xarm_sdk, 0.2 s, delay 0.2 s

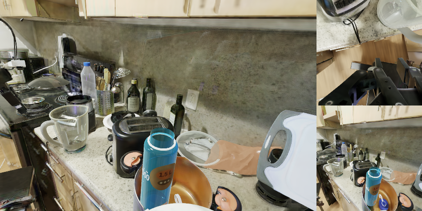R 204 336 351, 35 -13 -93, 15 -97 20, 30. Camera 367 -413 658, 50 77 -39, 86 -51 9
arm.set_servo_cartesian([204.2, 335.6, 351.4, 168.0, -18.8, 12.9])
arm.set_gripper_position(287)

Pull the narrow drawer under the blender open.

arm.set_servo_cartesian([216.8, 325.5, 296.1, 147.7, -16.4, 42.6])
arm.set_gripper_position(288)
